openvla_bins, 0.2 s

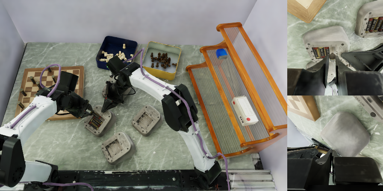R -172 58 991, -62 55 56, 79 39 48, 0. L -228 67 964, 17 17 97, 56 -83 4, 14. Camera 968, 5 -51 -86

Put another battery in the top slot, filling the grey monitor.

128 128 128 128 128 128 0 127 128 128 128 129 128 0
